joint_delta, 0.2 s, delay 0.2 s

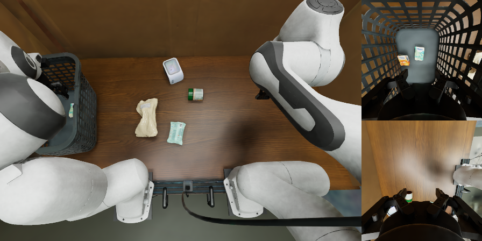R joints 0 -41 0 -153 0 113 46, 335 -260 332, 2 0 -100, -100 2 -2, 85. L joints 21 1 17 -131 5 127 -16, 379 574 212, -12 0 -99, 11 -99 -1, 78. Camera 7 38 907, 33 -1 -94, -4 -100 0

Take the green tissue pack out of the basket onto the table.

L515644491520432618554501
